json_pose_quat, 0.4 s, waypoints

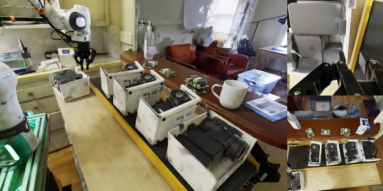R 298 405 157, -10 -4 -99, 92 38 -10, 31. Camera 313 -607 496, 32 81 -49, 94 -35 3
{"arm": {"position": [0.298, 0.405, 0.157], "rotation": [0.030, -0.556, -0.830, 0.043], "gripper": 0.031}}

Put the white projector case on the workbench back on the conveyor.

{"arm": {"position": [0.289, 0.408, 0.153], "rotation": [0.036, -0.555, -0.829, 0.055]}}
